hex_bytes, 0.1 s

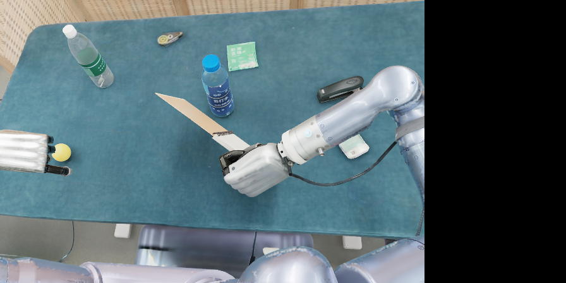R -45 636 287, -14 76 63, -65 41 -64, 5, tips -16 104 102, -36 117 130, -33 84 76, -47 88 63, -61 83 52. L -484 665 304, -10 100 1, 99 10 -13, 81, tips 4 83 129, 19 153 144, 24 80 83, 42 84 81, 55 82 65. Camera 858, -14 88 45, 99 16 0

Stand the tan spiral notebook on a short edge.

78E80E7F576084E88FFFF8008008008008008008008008008008008008008008008008008008008008002A9800800800800800800800800800800800800800800800
